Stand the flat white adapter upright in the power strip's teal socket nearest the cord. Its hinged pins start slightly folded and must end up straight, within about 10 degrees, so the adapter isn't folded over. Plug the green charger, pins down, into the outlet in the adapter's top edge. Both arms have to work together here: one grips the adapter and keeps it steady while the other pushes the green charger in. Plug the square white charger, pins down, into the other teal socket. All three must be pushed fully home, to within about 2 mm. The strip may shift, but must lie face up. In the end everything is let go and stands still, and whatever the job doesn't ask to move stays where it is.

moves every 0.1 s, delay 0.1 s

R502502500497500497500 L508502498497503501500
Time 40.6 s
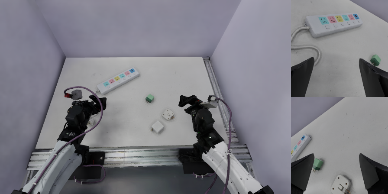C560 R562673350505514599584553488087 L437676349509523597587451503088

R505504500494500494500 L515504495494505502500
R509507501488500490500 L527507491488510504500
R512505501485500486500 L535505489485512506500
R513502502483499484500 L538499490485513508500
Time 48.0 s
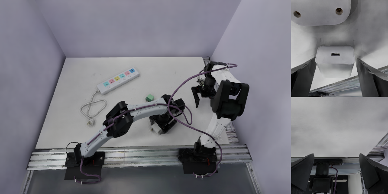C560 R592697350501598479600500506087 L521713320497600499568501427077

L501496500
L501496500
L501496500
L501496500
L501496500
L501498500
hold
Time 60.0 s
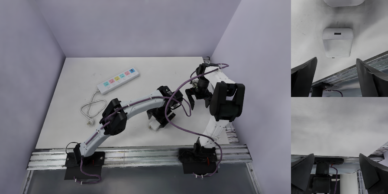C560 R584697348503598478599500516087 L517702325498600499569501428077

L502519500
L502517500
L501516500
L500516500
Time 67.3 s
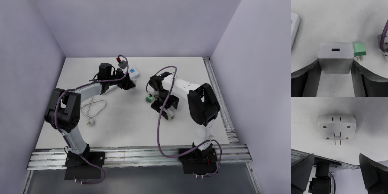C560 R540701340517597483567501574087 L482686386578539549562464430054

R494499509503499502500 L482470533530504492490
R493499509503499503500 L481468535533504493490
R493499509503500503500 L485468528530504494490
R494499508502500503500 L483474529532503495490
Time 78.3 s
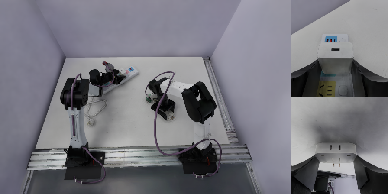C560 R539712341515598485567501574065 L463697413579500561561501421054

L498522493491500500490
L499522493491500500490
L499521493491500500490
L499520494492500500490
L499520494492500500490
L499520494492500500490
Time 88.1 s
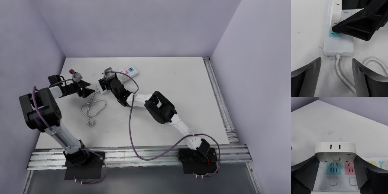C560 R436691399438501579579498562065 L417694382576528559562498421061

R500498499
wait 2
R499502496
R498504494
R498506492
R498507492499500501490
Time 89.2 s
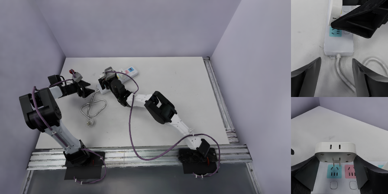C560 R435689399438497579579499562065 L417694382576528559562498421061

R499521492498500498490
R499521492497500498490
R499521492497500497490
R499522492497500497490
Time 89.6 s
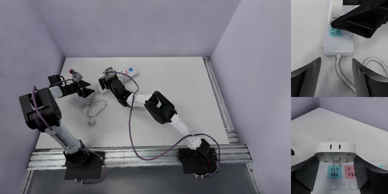C560 R435689399438496579579499562065 L417694382576528559562498421061

R499522492497500497490
R499520492497500497490
R499514495498501498490
R500505498
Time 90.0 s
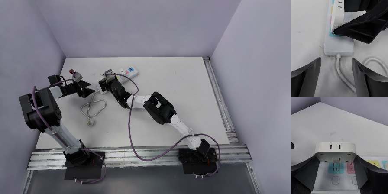C560 R435693397438499578578498562065 L417694382576528559562498421061

R501499501
R502497503
R501497502
R501497502
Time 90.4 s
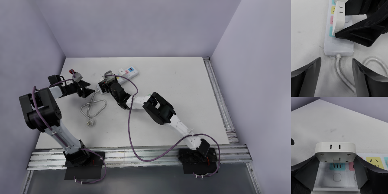C560 R435695396438500579579498562065 L417694382576528559562498421061

R501497502
R500497501
R500497501
R500497501
R500497501
R500497501
R500497501
R500497501
R500497501
R500497501
R499497500
R499497500
R499500500
R500504501
R500504500500500499490
R500507500
R500509500
R500509500
R500509500
R500509500
R501509500
R500508500
R500505500
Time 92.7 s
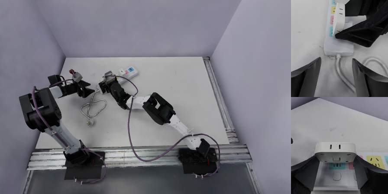C560 R435696396439500579579498561065 L417694382576528559562498421061

R500502500
hold
R500497501
R500497501
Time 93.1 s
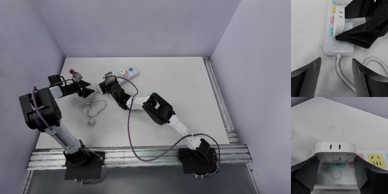C560 R435698396439501579579498561065 L417694382576528559562498421061

R500497500
R500498500
R500498500
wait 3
R501507500495500496490
R501514500490500492490
R501514501485500488490
R500512500482500486490
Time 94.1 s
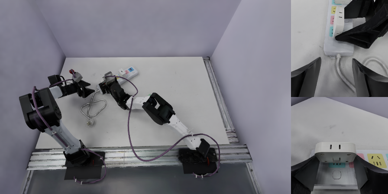C560 R435698397439503579579497561065 L417694382576528559562498421061

R501513498480500485490
R502513497478500484490
R504513497478500484490
R505513496478499484490
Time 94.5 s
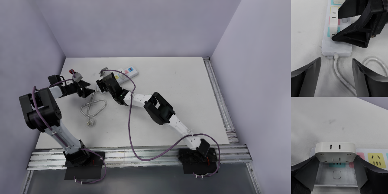C560 R433698398441520578579496561065 L417694382576528559562498421061

R505517495482499488490
R508529493485499490490
R511538490492499494490
R511535490499499500490
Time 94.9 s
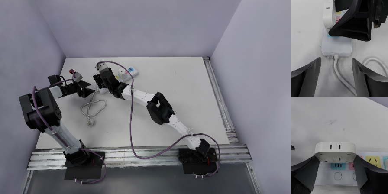C560 R432693398442531575579497562065 L417694382576528559562498421061

R512538490503499502490
R514545487502499499490
R516559486496499491490
R520573485490500484490
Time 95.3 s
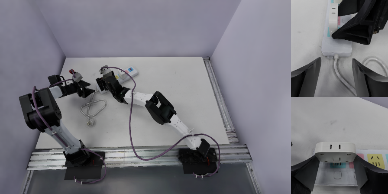C560 R433696398439518577579501562065 L417694382576528559562498421061

R520572486488500481490
R520573486487500480490
R521572486487500480490
R521572487487500480490
R521573487487500480490
R521573486487500480490
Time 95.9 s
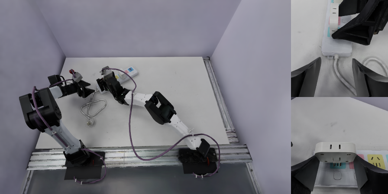C560 R433696398439516578579501562065 L417694382576528559562498421061

R520571486487500481490
R520570486487500480490
R520570487487500480490
R520570487486500480490
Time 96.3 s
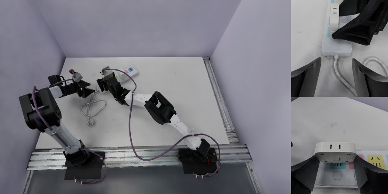C560 R433696398439514578579501562065 L417694382576528559562498421061

R520570487486500480490
R520570486486500480490
R519571486486500480490
R500500500500500500490
R500500500
R501503500
R501504499
R503517498496501495490
R505529496494501491490
R508541495491502487490
R511553494489502483490
R511552494489502484490
R511551493490502485490
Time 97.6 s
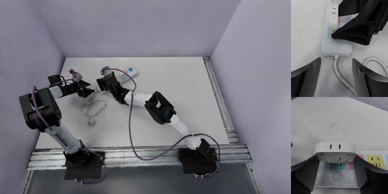C560 R433696398439516578579501562065 L417694382576528559562498421061

R512551492490502485490
R512551492491502485490
R511550493491502486490
R512550493491502486490
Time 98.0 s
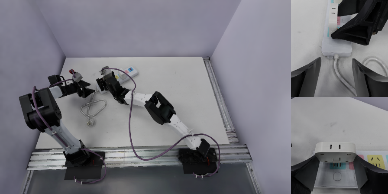C560 R433696398439516578579501561065 L417694382576528559562498421061

R511549492491501486490
R512548492491501486490
R512548492491501486490
R512548492491501486490
R511548492491501486490
R511548491491501486490
R511548492491501486490
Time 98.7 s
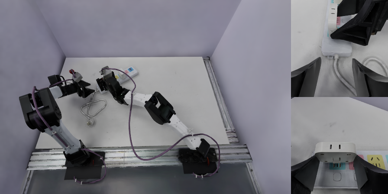C560 R433696398440516578579500561065 L417694382576528559562498421061

R512547491491500486490
R514556490489500484490
R516566488488500482490
R517570487487500481490
R517570487487500481490
R517569487487500481490
R517569487487500481490
R517569487487500481490
R517569487487500481490
R517569487487500481490
R517569487487500481490
R517569487487500481490
R517569487487500481490
R517569487487500481490
R517569487487500481490
R517569487487500481490
R517569487487500481490
R500500500500500500490
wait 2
R501504499
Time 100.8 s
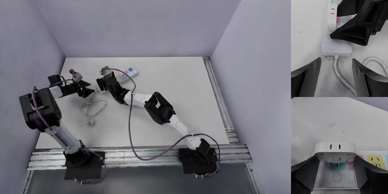C560 R433696399440515579580500560065 L417694382576528559562498421061

R504519496496500494490
R508533492493500490490
R511548489490500486490
R512549489490500485490
R511548489490500486490
R511547489490500486490
R511547489490500486490
R511547489490500486490
R511547489490500486490
R511547489490500486490
R511547489490500486490
R511547489490500486490
R511547489490500486490
R511547489490500486490
R511547489490500486490
R511547489490500486490
R511547489490500486490
R511547489490500486490
R514557488489500484490
R516566486487500482490
R517570485486500481490
R517570485487500481490
R517570485487500481490
R517569485487500481490
R517570485487500481490
R517569485487500481490
R517569485487500481490
R517570485487500481490
R517569485487500481490
R517570485487500481490
R517570485487500481490
R517569485487500481490
R517570485487500481490
R517569485487500481490
R500500500500500500490
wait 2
R501504499
R498486501502500503490
R496469503505500507490
R496470503505500507490
R496470502505500507490
R496471503505500507490
R496470502505500507490
R496470502505500507490
R496471502505500507490
R498477500506500506490
R501483498506500505490
R502488496506500503490
R501486497505500503490
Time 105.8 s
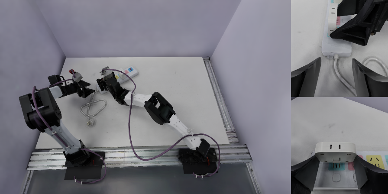C560 R433696399440513579580500560065 L417694382576528559562498421061

R501485496508500505490
R502484495511500507490
R503483495515500510490
R503482495517500512490
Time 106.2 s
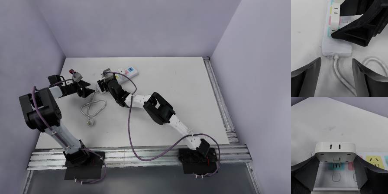C560 R434696398440505580580499560065 L417694382576528559562498421061

R501486496514500510490
R500489498510500508490
R500492499507500506490
R500494499504500504490
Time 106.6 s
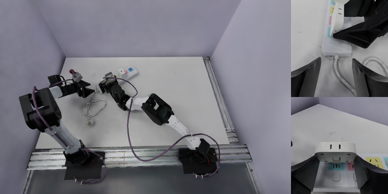C560 R434696397440493580580498560065 L417694382576528559562498421061

R500494499503500503490
R500494499503500503490
R500494499502500502490
R500494499502500502490
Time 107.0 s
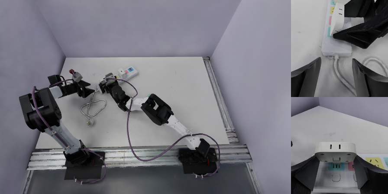C560 R434696397440491579580498560065 L417694382576528559562498421061

R500493499
R500493499
R500494499
R500494499
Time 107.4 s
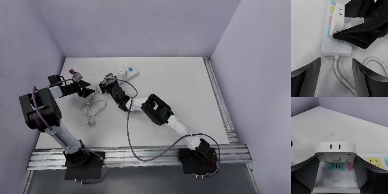C560 R434696397440490579580498560065 L417694382576528559562498421061

R500495499
R499495500
R499496499
R498496499
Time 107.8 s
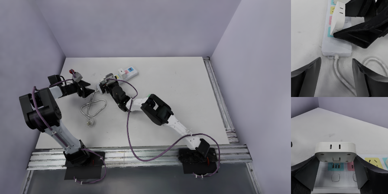C560 R435695397441489580580498560065 L417694382576528559562498421061

R498496499
R498497499
R498496499
R498497499
R498497499
R498497499
R499497499
R499497500
R499497500
R499497500
R499497500
R499497500
R500497500
R500498500
R500499500
R500500500
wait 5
R500499501501500502490
R500499502502500503490
R500498502503500504490
R500498503503500504490
R501502503502500502490
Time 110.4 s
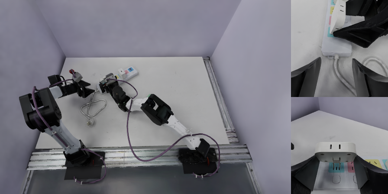C560 R435693397441486579580499560065 L417694382576528559562498421061

R501506503
R501510503
R501511503
R501511502
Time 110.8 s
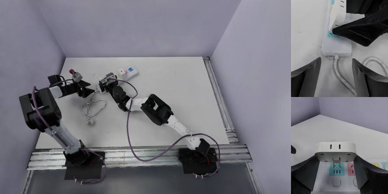C560 R435691397441484579580500560065 L417694382576528559562498421061

R501511502
R501511502
R501508502
R501503502
R500498501
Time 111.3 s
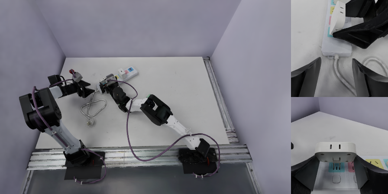C560 R435695397441485579580499560065 L417694382576528559562498421061

R499496501
R499497500
hold
hold
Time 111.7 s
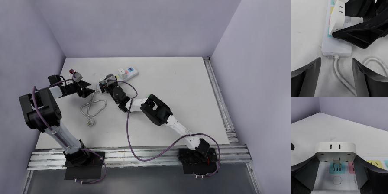C560 R434694397441484579580499560065 L417694382576528559562498421061

hold
R501504500
R501506499499500499490
R502509499
R502512499499500498490
R502513499
R501513499
R501512499
R502510499
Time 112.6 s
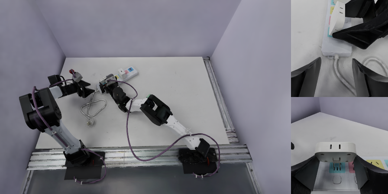C560 R434695397441485579580499560065 L417694382576528559562498421061

R502508499
R501508499
R501508499
R502507499
R502506500
R501505499
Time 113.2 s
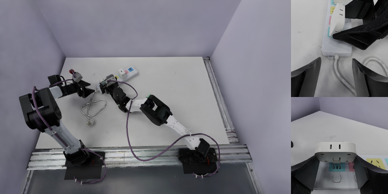C560 R434696397441485579580499560065 L417694382576528559562498421061

R501505499
R501504499
R501503500
hold
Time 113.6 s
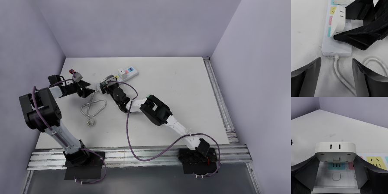C560 R435697397440486579580499560065 L417694382576528559562498421061

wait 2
R501513500498500497490
R502526499496501494490
R502533499491500489490
R503538498485500485490
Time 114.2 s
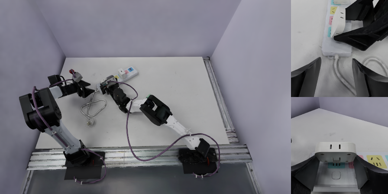C560 R435698397440486579580498560065 L417694382576528559562498421061

R504536499482501482490
R503535498479501480490
R504535497477500479490
R506536497476501479490
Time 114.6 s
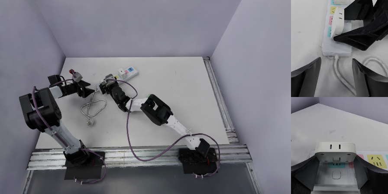C560 R434698397440494580580497560065 L417694382576528559562498421061

R506537495476501480490
R507537494476501480490
R509538493475501480490
R510538491475500479490
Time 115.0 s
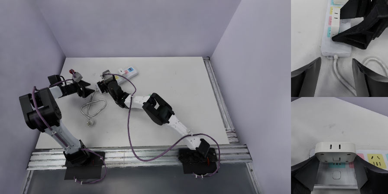C560 R433698398440509580580496560065 L417694382576528559562498421061

R512538490475500479490
R514539489474500479490
R515540487474500479490
R516541487475501479490
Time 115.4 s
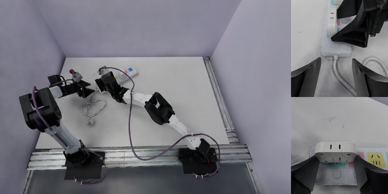C560 R433698398442526577579496561065 L417694382576528559562498421061

R510530493483501486490
R505520497491501493490
R505516496499501500490
R506513495505501505490
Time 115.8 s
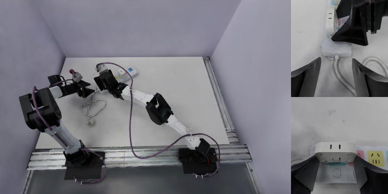C560 R433698398444536574579496561065 L417694382576528559562498421061

R506511494508501507490
R506507495509501507490
R506507498505501503490
R506507498
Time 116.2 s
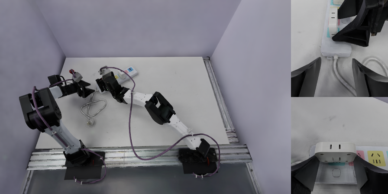C560 R433698398440522577579499561065 L417694382576528559562498421061

R506508498499502497490
R506509498498502496490
R506508498498502495490
R506508498498502495490
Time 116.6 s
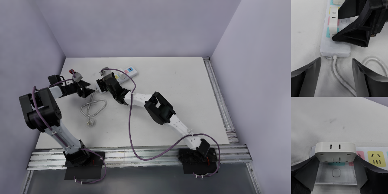C560 R433698398440519578579499561065 L417694382576528559562498421061

R506508498498502495490
R506508498498502496490
R506508499498502496490
R505508499498501496490
R504507499498501496490
R504507500498501497490
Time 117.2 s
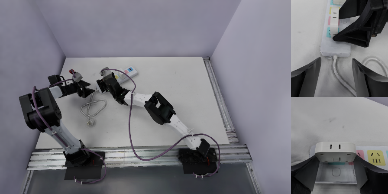C560 R434698398440519578579499561065 L417694382576528559562498421061

R503507500498501497490
R503506500
R502506500
R502506501
